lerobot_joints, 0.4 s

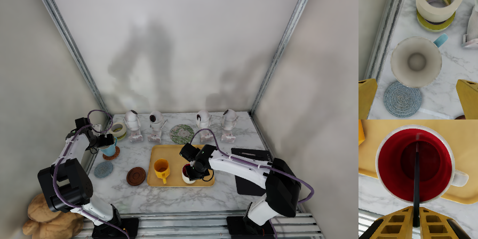R joints 52 91 66 -56 -1 37, 190 -60 102, 8 14 -99, 25 -96 -12, 7. L joints 24 93 72 -39 4 7, 376 452 149, 48 13 -87, 27 -96 1, 92. Camera -116 -2 841, 69 1 -72, -1 -100 -2
{"right_j1.pos": 52.4, "right_j2.pos": 90.7, "right_j3.pos": 66.1, "right_j4.pos": -56.1, "right_j5.pos": -1.1, "right_j6.pos": 37.0, "right_grip.pos": 7, "left_j1.pos": 24.1, "left_j2.pos": 92.8, "left_j3.pos": 72.3, "left_j4.pos": -39.4, "left_j5.pos": 3.5, "left_j6.pos": 6.9, "left_grip.pos": 99}

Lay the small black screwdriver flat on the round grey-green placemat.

{"right_j1.pos": 53.9, "right_j2.pos": 87.5, "right_j3.pos": 73.5, "right_j4.pos": -66.8, "right_j5.pos": -0.8, "right_j6.pos": 38.5, "right_grip.pos": 0, "left_j1.pos": 17.7, "left_j2.pos": 86.7, "left_j3.pos": 65.6, "left_j4.pos": -39.4, "left_j5.pos": 0.3, "left_j6.pos": 0.8, "left_grip.pos": 100}
